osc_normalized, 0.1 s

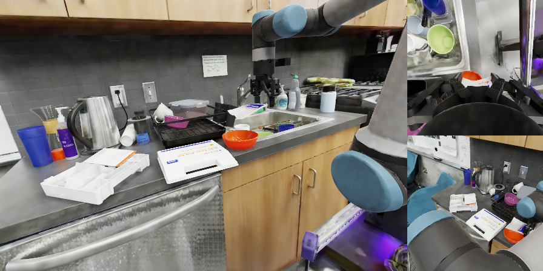R 434 10 157, -1 0 -100, -98 21 1, 73. Camera -72 584 287, 82 -49 -30, -53 -84 -9

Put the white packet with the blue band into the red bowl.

[0.000, 0.000, 0.000, 0.000, 0.000, 0.000, 0.22]
